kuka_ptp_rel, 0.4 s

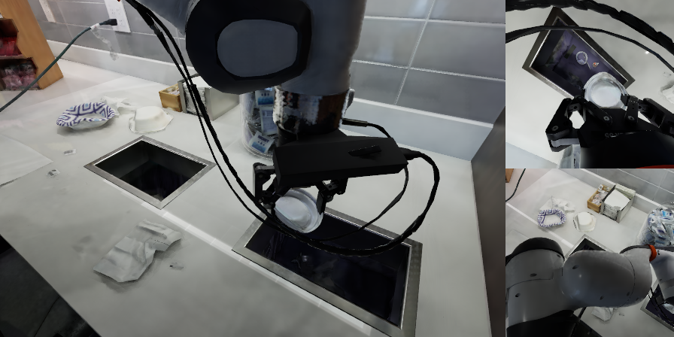R joints -39 34 -3 -91 1 126 -86, 519 -467 66, -1 -3 -100, -69 73 -1, 79. Camera 245 -575 381, 64 46 -61, 58 -82 -1

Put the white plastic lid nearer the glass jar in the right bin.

PTP_REL {A1 -0.38, A2 1.11, A3 -0.41, A4 1.69, A5 0.05, A6 -0.37, A7 0.39}
GRIP(39.2)
